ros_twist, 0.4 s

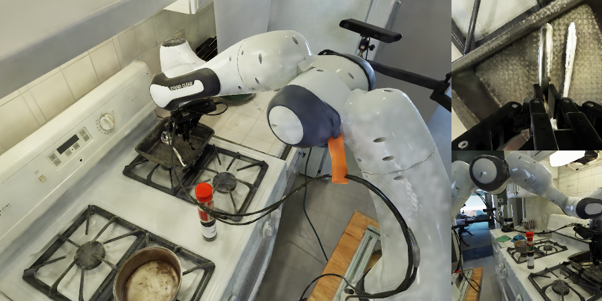R 722 -115 87, 0 2 -100, 34 94 1, 12. Camera 151 396 783, 43 -56 -71, -79 -61 0

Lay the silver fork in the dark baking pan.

twist: {linear: {x: -0.001, y: 0.000, z: -0.053}, angular: {x: 0.01, y: 0.02, z: 0.00}}
gripper: {position: 0.000}
